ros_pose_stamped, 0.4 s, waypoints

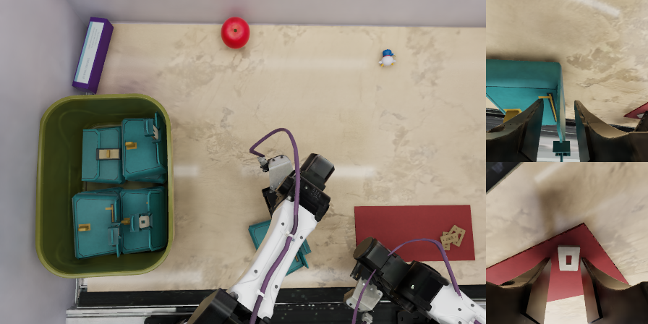R 176 -163 16, -1 -2 -100, 55 84 -3, 36. L 259 61 61, -9 -1 -100, 34 -94 -2, 31. Camera 307 199 870, 12 -4 -99, -1 -100 4
right_pose: {position: {x: 0.1759, y: -0.1626, z: 0.0162}, orientation: {x: -0.287, y: -0.958, z: 0.014, w: 0.003}}
right_gripper: {position: 0.0363}
left_pose: {position: {x: 0.2587, y: 0.0606, z: 0.0606}, orientation: {x: -0.984, y: -0.172, z: 0.043, w: 0.001}}
left_gripper: {position: 0.0305}

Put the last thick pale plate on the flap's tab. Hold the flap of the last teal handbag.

right_pose: {position: {x: 0.1774, y: -0.1604, z: 0.0156}, orientation: {x: -0.284, y: -0.959, z: 0.009, w: 0.001}}
right_gripper: {position: 0.0000}
left_pose: {position: {x: 0.2592, y: 0.0613, z: 0.0604}, orientation: {x: -0.985, y: -0.169, z: 0.042, w: 0.000}}
left_gripper: {position: 0.0000}
